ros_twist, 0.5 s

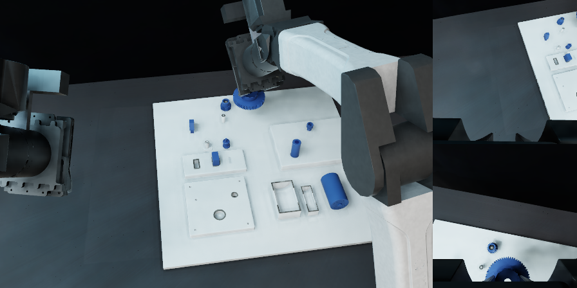R 533 -156 92, 66 13 -74, 18 -98 -1, 30. L 297 169 178, 59 -16 -79, -26 -97 0, 30. Camera -112 -3 708, 64 -9 -76, -15 -99 -2

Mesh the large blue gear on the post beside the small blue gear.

right_twist: {linear: {x: -0.013, y: 0.066, z: -0.017}, angular: {x: 0.01, y: -0.04, z: 0.15}}
right_gripper: {position: 0.018}
left_twist: {linear: {x: 0.000, y: 0.000, z: 0.000}, angular: {x: 0.00, y: 0.00, z: 0.00}}
left_gripper: {position: 0.030}
